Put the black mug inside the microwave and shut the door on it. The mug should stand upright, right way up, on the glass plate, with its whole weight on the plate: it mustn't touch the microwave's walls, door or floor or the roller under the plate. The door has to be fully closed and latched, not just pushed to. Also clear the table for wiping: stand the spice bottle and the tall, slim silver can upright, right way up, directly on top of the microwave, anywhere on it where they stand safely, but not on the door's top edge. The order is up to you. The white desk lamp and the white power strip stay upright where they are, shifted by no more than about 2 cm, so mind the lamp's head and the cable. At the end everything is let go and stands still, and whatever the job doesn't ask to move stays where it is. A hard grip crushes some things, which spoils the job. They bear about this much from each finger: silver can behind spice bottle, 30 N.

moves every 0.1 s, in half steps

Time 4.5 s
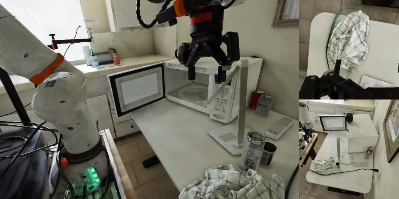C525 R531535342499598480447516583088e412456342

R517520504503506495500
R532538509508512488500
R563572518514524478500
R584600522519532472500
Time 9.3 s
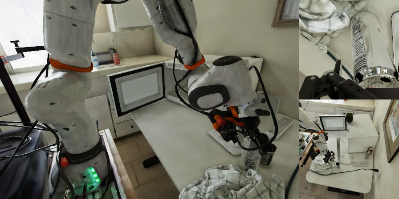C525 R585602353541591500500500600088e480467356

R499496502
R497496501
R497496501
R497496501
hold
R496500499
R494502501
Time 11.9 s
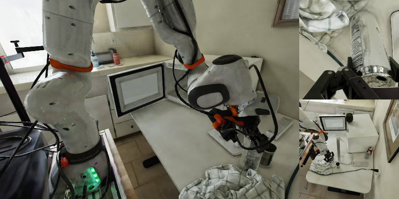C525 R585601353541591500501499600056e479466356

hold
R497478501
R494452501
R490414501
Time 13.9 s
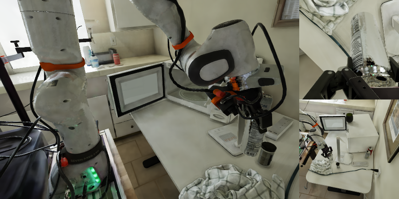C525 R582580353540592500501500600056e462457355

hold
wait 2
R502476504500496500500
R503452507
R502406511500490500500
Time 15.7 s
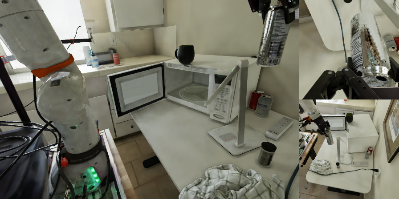C525 R586500365542590510476501597056e439452348

R556434658500474507500
R570488676500476507500
R577524684500480507500
R579544685500484507500
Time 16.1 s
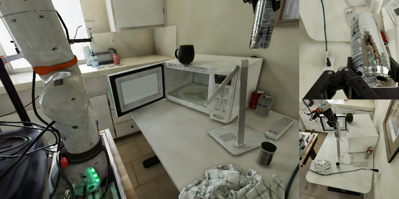C525 R593495389541590513466502594056e449454354

R577550684500486507500
R578546682501486506500
R577542681504488505500
R578542679504488505500
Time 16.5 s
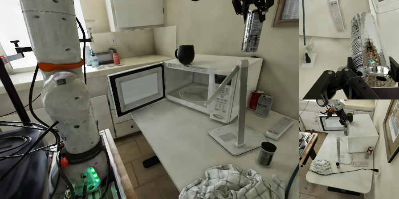C525 R602502414539591515460502592056e463459364

R577542681504488505500
R577544681504488505500
R574546681504488505500
R569546666503488507500
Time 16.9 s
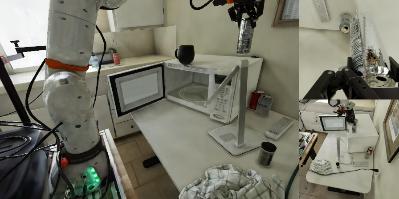C525 R610507439538591517456502590056e478470376

R563542648503488507500
R550530605504490505500
R547522577507494497500
R536512558509496494500
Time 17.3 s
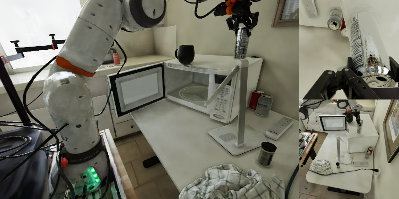C525 R617516453536592516453503588056e490485386

R513532535507496500500
R506552523505496503500
R503556517505498503500
R502556511505498503500
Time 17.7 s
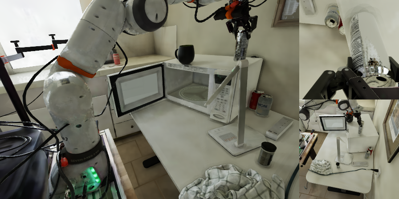C525 R619520456537591517453503588056e492488387

R497542508505498503500
R493528507504498505500
R491516506504498505500
R489510505504498505500
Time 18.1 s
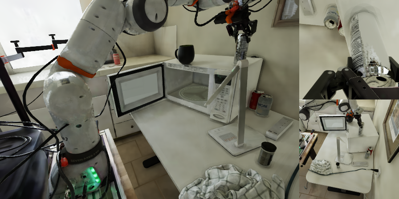C525 R620524457537591517453503588056e491488387

R489508505504498505500
R489508505504498505500
R489508505505498503500
R492506504505498503500
R493504503
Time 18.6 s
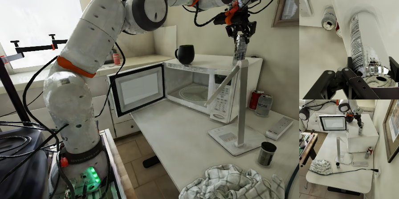C525 R619525457536591518453501588056e491487387

R496500499
hold
hold
hold
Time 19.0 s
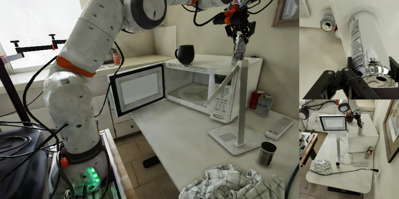C525 R618525458536591519453500588056e490486387

R504500498
R504500498
hold
hold
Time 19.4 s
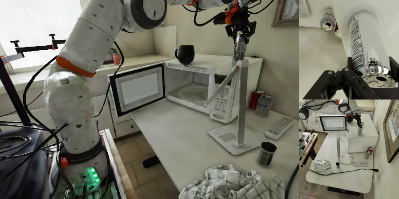C525 R618525457536591520452500588056e491486386

hold
hold
R501500503500500500532
R502500501500500500532
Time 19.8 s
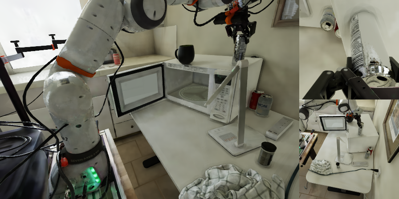C525 R618525457535591520452500588063e491486386

R502500501500500500530
R502500501500500500521
R502500501500500500512
hold
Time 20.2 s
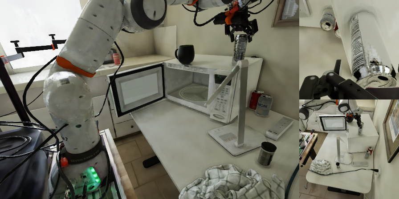C525 R618525457535591520452500588088e491486386

hold
hold
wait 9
R492478494
R482454491
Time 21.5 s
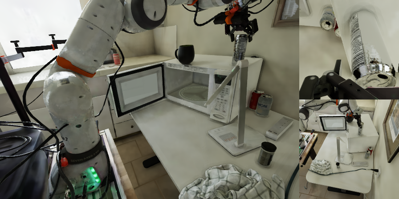C525 R618524458536591520452500587088e490486386

R463416473
R445386453
R429404405498496503500
R420436360498492503500
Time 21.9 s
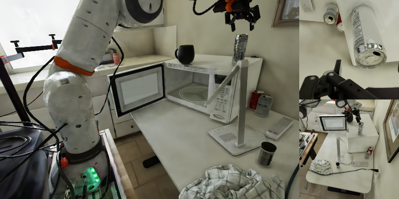C525 R615510452537590521451500587088e487480383

R416486324497488505500
R412518307498488506500
R406538303498488506500
R401544306499486504500
